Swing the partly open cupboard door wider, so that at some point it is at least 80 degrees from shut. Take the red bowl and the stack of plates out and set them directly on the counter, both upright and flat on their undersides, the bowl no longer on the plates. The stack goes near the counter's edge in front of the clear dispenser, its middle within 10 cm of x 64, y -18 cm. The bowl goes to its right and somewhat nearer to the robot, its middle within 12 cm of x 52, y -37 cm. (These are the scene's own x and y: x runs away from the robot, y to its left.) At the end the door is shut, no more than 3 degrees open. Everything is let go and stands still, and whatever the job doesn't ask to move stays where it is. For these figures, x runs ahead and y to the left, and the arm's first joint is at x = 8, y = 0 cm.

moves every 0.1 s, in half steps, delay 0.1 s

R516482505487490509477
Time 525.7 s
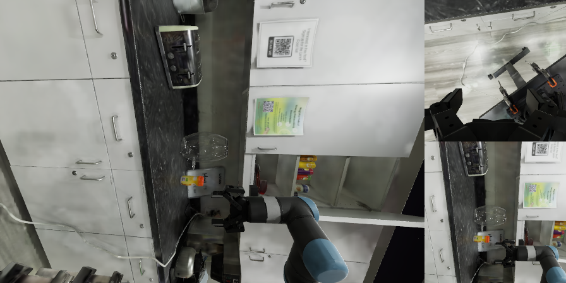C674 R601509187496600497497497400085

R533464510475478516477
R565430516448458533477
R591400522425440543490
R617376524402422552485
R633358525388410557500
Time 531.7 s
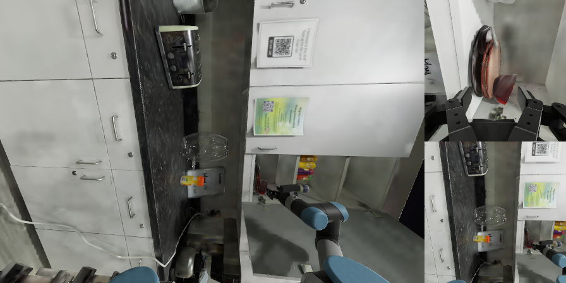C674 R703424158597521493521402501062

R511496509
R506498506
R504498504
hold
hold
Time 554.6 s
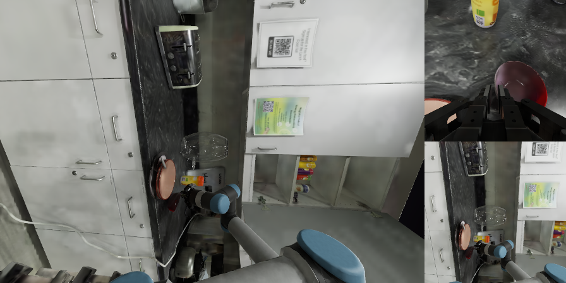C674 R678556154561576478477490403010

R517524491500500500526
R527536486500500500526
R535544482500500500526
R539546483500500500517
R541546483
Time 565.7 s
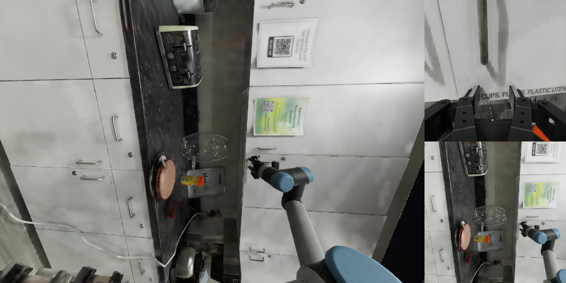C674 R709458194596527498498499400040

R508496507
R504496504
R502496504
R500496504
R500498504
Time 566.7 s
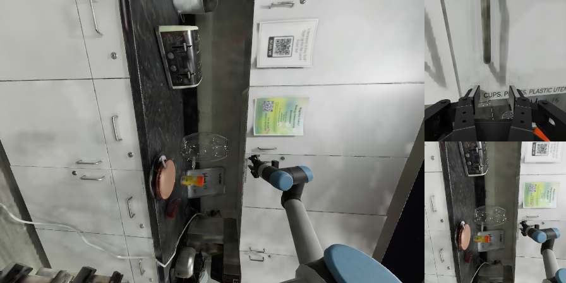C674 R708458195597526498498499400044

R371508483500500500537
R373508483500500500523
R405506488500500500509
R437504490500500500505
R462504493
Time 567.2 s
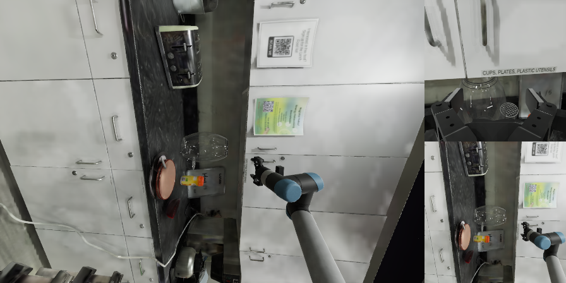C674 R691458193597525498498499400085

R480502495
R488502497
R492502497
R496502498
hold
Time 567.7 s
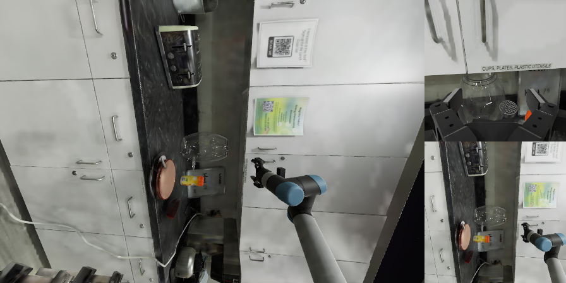C674 R688459192597525498498499400085

hold
hold
hold
hold
hold
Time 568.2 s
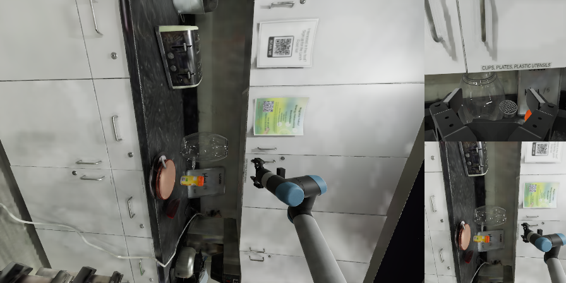C674 R688459192597526498498499400085

hold
hold
hold
hold
hold
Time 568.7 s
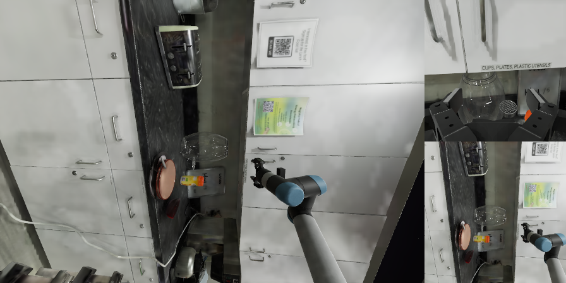C674 R688459192597526498498499400085

hold
hold
hold
hold
hold
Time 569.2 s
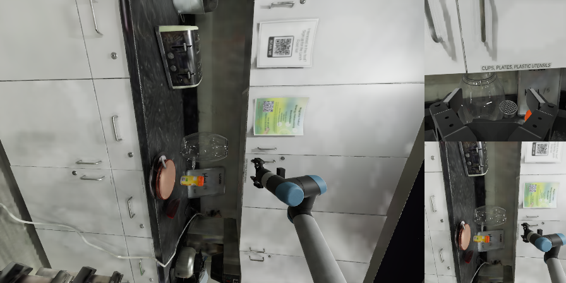C674 R688459192597526498498499400085

done
